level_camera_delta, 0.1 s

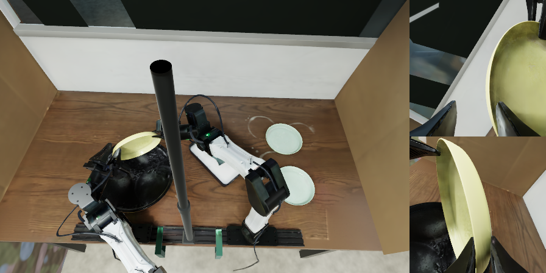R -163 705 468, -96 27 9, -3 -40 91, 15. L -288 670 383, 27 -14 95, 52 85 -2, 37. Camera 987, 2 84 55, 100 -3 0

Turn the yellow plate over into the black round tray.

R501500501501500500485 L486508503500492496501
